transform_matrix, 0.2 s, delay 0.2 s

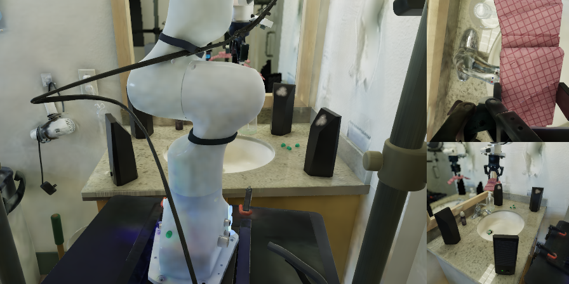R 653 -28 299, 8 3 -100, -91 -42 -8, 60. Camera -564 -122 526, 90 14 -40, 15 -99 0
matrix: 0.417 -0.906 0.076 0.653 -0.909 -0.416 0.031 -0.028 0.004 -0.082 -0.997 0.299; gripper: 0.060

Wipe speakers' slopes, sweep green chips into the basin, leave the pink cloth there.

matrix: -0.129 -0.989 0.077 0.686 -0.992 0.129 -0.007 -0.170 -0.003 -0.077 -0.997 0.367; gripper: 0.020
